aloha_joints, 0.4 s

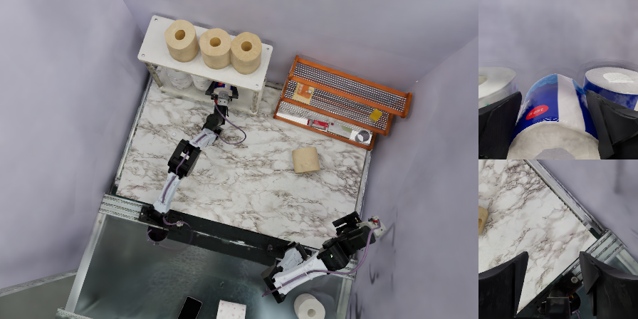R joints -44 58 83 -71 0 0, 162 -456 299, 50 -48 -72, -69 -72 0, 69. L joints -17 150 101 76 -21 10, 666 167 169, 91 9 41, 10 -100 0, 85. Camera 98 -43 1522, 17 4 -98, 25 -97 0
[-0.298, 2.621, 1.761, 1.325, -0.368, 0.170, 0.94, -0.770, 1.011, 1.454, -1.242, -0.003, 0.002, 0.76]

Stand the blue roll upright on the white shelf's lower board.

[-0.272, 2.747, 1.920, 1.375, -0.317, 0.180, 0.78, -0.770, 1.011, 1.454, -1.242, -0.003, 0.002, 0.75]
